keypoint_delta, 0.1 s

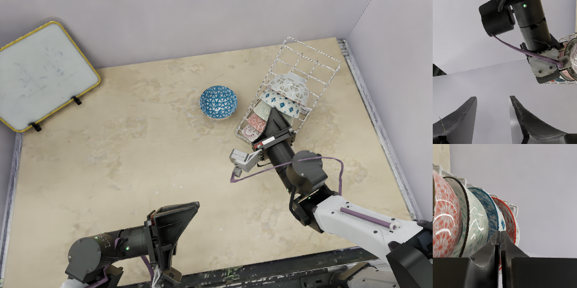R 134 564 304, -39 10 91, -19 -98 2, 0. L -51 515 59, 98 -8 18, 2 94 35, 32. Camera 738, -1 93 37, 100 1 0

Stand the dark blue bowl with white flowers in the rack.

R476472490521481509529480509 L500500500500504501500496499
